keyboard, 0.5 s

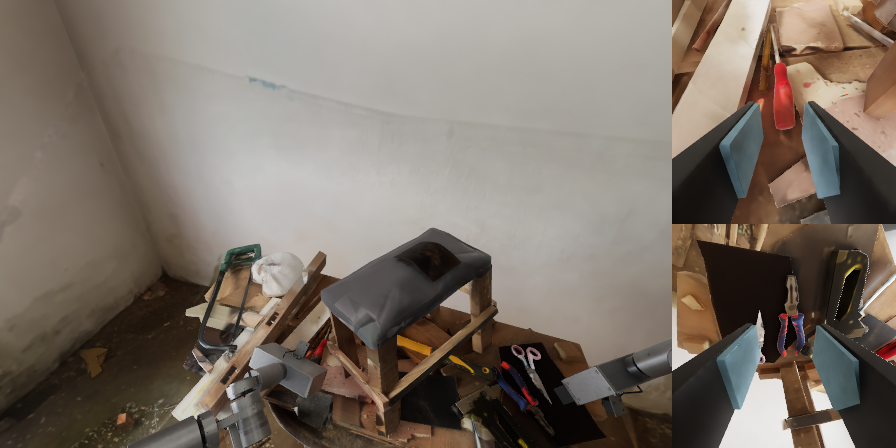R 488 648 345, -16 96 24, -95 -8 -31, 41. L -64 748 477, 34 70 63, 88 0 -47, 29. Base. Camera 793, 0 57 82, 100 -1 0

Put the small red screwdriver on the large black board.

L> d1 f1 w3
